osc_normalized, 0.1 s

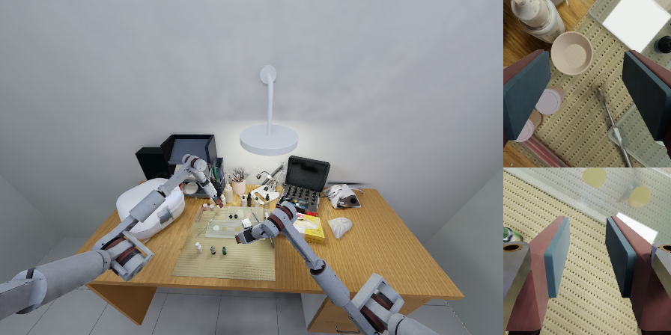R 530 35 98, 49 25 -84, 44 -90 -1, 26. L 743 174 75, 20 -23 -95, -81 -59 -2, 49. Base. Camera 110 0 734, 82 0 -57, -1 -100 -1

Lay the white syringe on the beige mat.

[0.007, -0.005, 0.008, -0.009, 0.009, -0.012, 0.38, 0.006, 0.003, 0.007, -0.014, -0.005, 0.016, -0.29, 0.000, 0.000, 0.000]
